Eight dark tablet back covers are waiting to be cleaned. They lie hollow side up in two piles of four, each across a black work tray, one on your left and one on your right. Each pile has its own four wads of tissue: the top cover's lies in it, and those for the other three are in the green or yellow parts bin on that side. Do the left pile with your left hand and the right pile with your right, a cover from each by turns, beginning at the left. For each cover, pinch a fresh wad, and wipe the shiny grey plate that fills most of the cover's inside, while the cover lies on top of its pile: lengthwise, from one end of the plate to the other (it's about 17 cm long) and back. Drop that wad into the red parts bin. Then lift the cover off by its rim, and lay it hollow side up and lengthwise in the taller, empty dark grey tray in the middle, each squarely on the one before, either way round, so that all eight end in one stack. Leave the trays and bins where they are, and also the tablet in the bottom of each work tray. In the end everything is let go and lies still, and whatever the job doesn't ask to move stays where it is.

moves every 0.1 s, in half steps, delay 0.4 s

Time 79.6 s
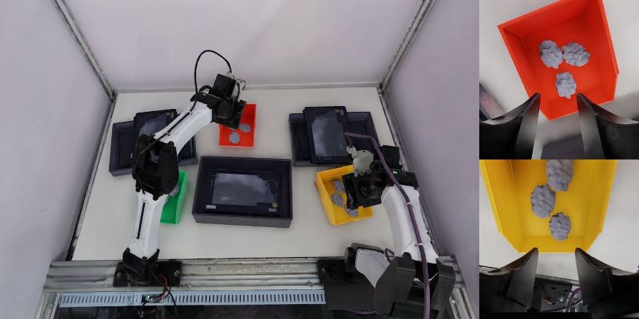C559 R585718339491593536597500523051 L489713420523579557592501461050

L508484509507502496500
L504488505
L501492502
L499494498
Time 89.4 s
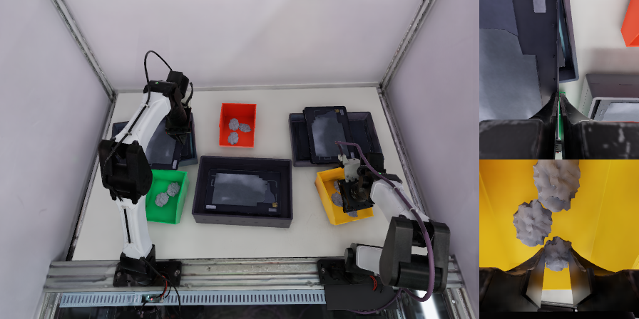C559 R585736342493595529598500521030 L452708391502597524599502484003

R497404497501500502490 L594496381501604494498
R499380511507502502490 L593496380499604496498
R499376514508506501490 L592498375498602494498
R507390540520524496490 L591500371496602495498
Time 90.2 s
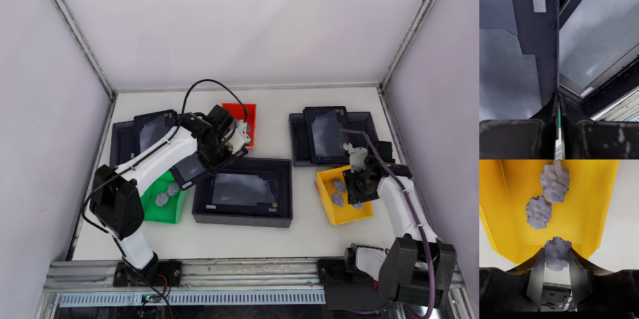C559 R585718344494594535598499520030 L481707358521597513545502411003

R508422657575602484490 L527554426492548499498
R499430656574606486490 L507568455492528499498
R497434650575608487490 L501572476495516497498
R496440643573604484490 L504562486496510495498
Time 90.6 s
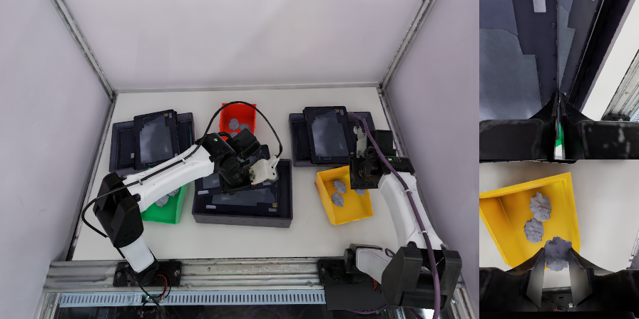C559 R587709355514586550599489491030 L495708341525597503503503400003

R493448633570600481490 L505556488496508495498
R485480624563584485490 L505542491496508495498
R479510613557568487490 L503540487495508497498
R490530570545548492490 L499534486494506499498
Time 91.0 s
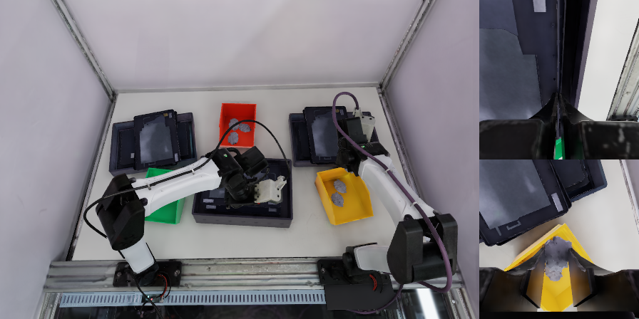C559 R583707376547569555583487445030 L495718337524597500495501400003

R494534544536534494490 L496528483493506501498
R502520519530522496490 L493524482491506502498
R506518501522516495490 L493524482491506502498
R508522491513510494490 L490524482490506503498
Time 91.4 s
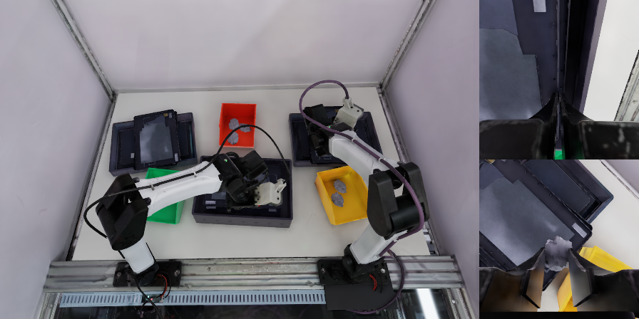C559 R578713389565558549565491425030 L496720337526597502494503400003

R507518489511508494490 L492524481490506503498
R503510495511506494490 L490522482490506503498
R504510492506504495490 L494514484493506501498
R505510493504504499490 L498506491
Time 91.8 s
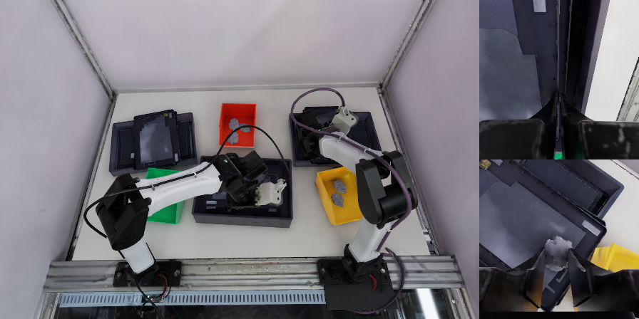C559 R578718389568555549560497420030 L497721338527596502494504400003

R505510493 L501500494
R503510495 L501498494
R501510494 L501498494
R501510494 L501498494
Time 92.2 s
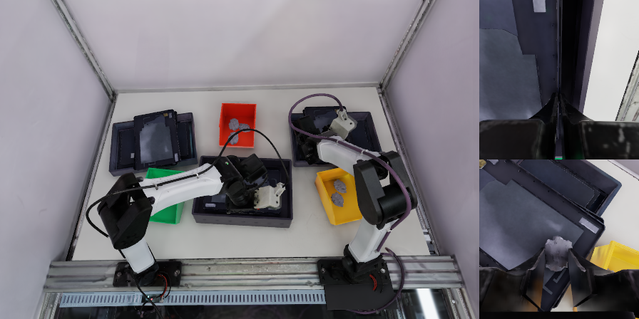C559 R578719389570550550559498419030 L496723336525597498492500400003

R501510494 L501498494
R502510493 L501498494
R502510493 L499498496
R502510493 L499498496
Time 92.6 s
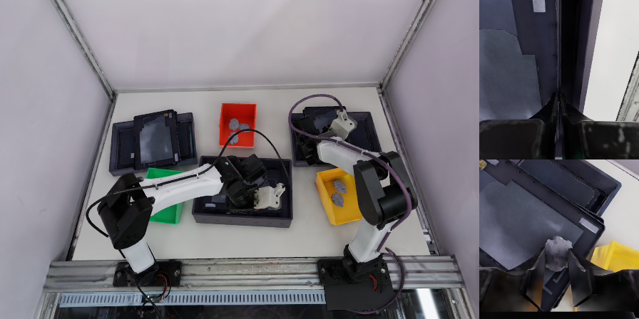C559 R578719389570550550559498419030 L496724336525597498492500400003

R501510494 L499498496
R501510494 L501498494
R501510494 L500498497
R501510494
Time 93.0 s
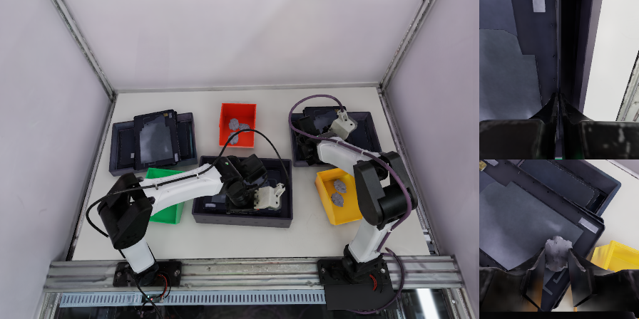C559 R578719389570550550558499419030 L496724336525597498491500400003

R501510494
R501510494 L500498497498498501514
R501510494 L500498497500498500509
R501510494 L500498497500498500508
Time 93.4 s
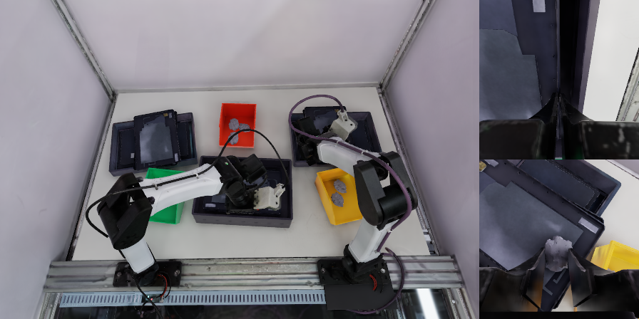C559 R578719389571550550558499419030 L496724336525597498491500400003

R501510494 L499500508
R501510494 L499500508
R501510494 L499500508
R501510494 L499500508
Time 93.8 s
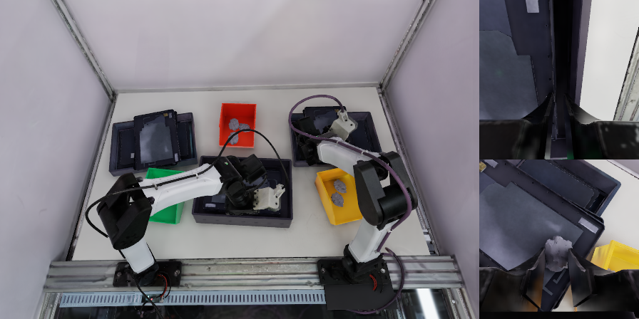C559 R578719389571550550558500419030 L496723335526596495490498401012

R501510494 L499500508
R501510494 L499500508
R500502503 L499486508
R500494510 L499472508
R501494530 L496436508
R500494550 L495400507504496502500
R499494571 L472384513507480496500
R498494585 L442388514509464495500
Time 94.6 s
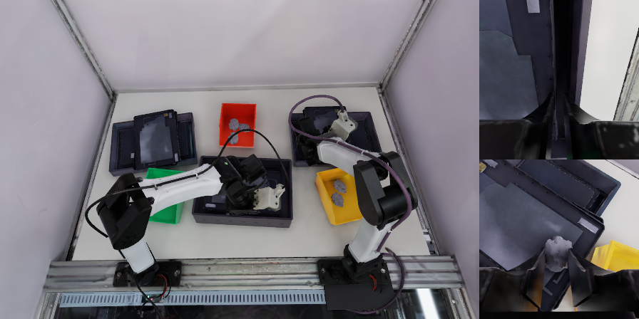C559 R579719389571550550558500418030 L496723335526596496491498400012

R497494591 L388430515511434494511
R495494592 L356464523511412491511
R494494593504496505490 L338498527512396490515
R492494594504496505490 L349504534516390484507
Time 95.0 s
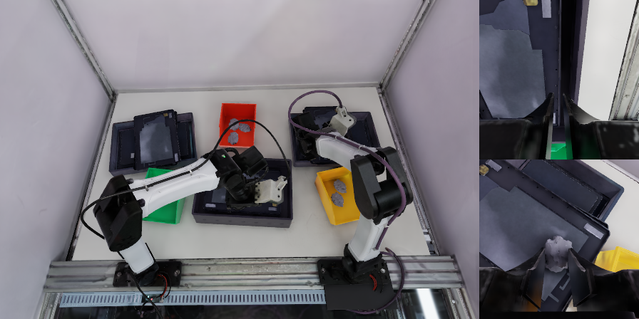C559 R579719394572550548557496418030 L496710336531595500495502400012

R492496594504496505490 L367502543520390481511
R494496593504496505490 L370500547522388479507
R494496590502496506490 L369498549522388479512
R496496589502496506490 L366498548522388479508
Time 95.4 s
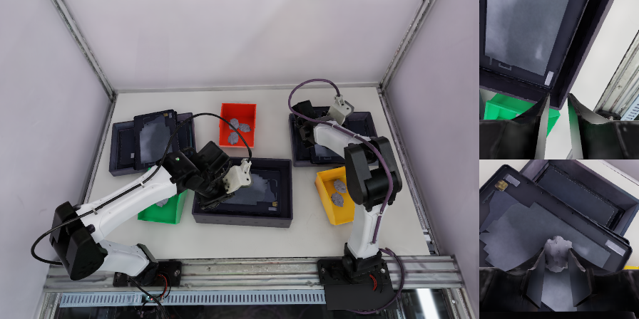C559 R580718405573550548557495418030 L472706337532592520539507408028

R496498589502498506490 L362500546523390481512
R496498586 L356504546522392482508
R498498579 L381526544516410484508
R499500574 L404548543510430490500
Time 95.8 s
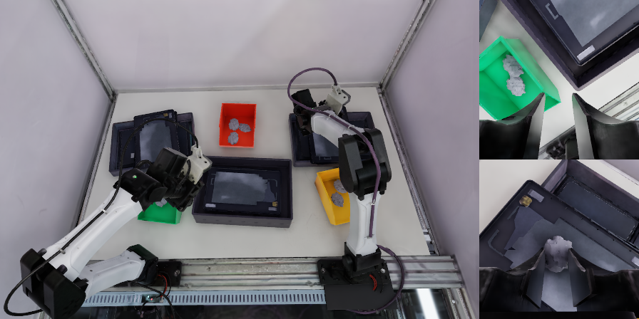C559 R579718419572550548557497418030 L449706342522585548586506449043

R500500557 L448560538503460495500
R500500544 L474558534503480497500
R500502518 L491530533506490501500
R501502504 L493512529506494501500
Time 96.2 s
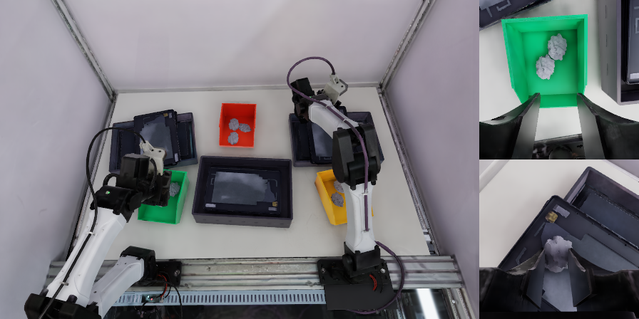C559 R579718429572550548557498418030 L432710346505580559600501490051

R499502480 L492496525507494502500
R500502459 L491492520507494502500
R500502438 L491496515504494502500
R500504422493496501490 L492498512
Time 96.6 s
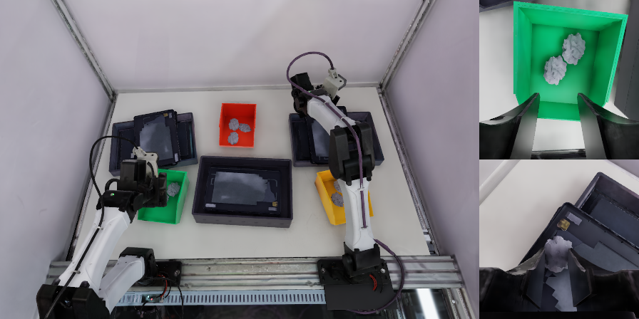C559 R579719432572550549557498418030 L430718348502581559600500497051

R499504418490496498490 L490498510
R495504416490496498490 L492500506
R494504414490496498490 L493498504
R496504413490496498490 L497496503
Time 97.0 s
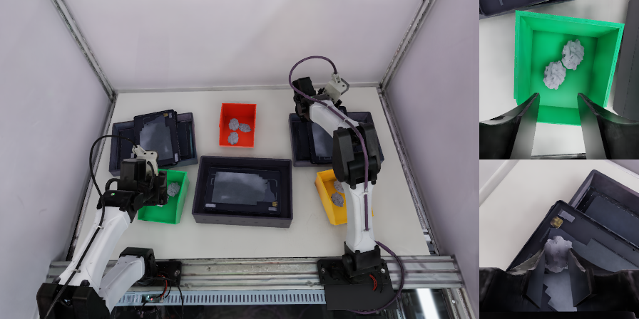C559 R580718426571549550556503417030 L430718350502580560600499497051

R497504412490498498490 L498496501
R498504413489498496490
R498502413491498495490
R500502412491498495490
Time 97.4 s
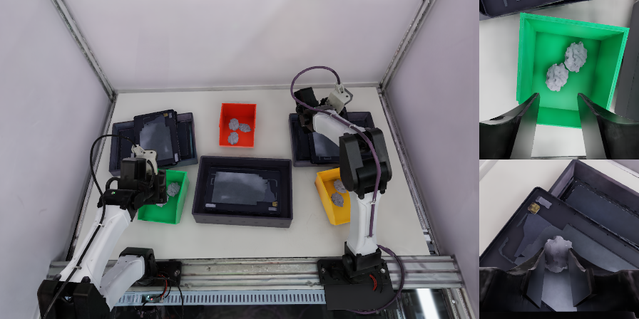C559 R580718415570549551557504418030 L429718350500580560600500499051

R502502408491500495490
R503502409491500495490
R504506414491500495490
R505510415489500493490
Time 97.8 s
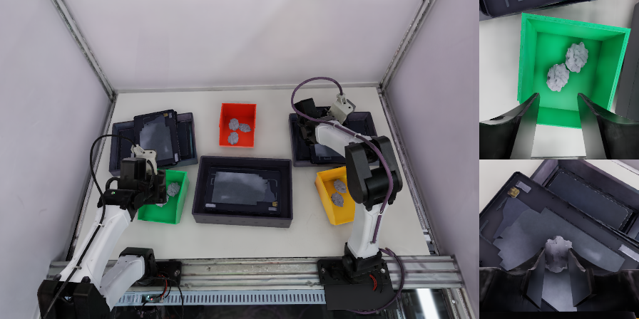C559 R579718404570550552558504418030 L429718350500580560600500500051

R505514431488500492490
R507516445488500492490
R507516461485500491490
R507516468485498491490
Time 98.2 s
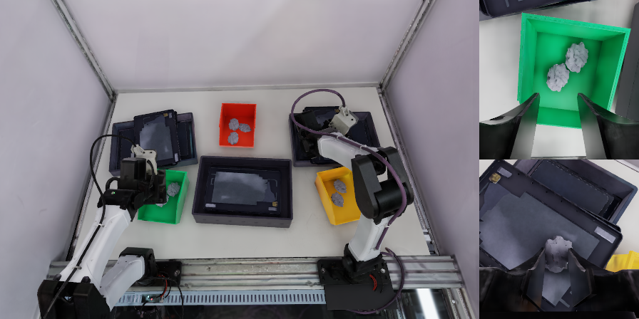C559 R578718393569550552558506418030 L429718350500580560600500500051

R507516468484498493490
R509516470482498491490
R507516471481498492490
R507516471481498492490
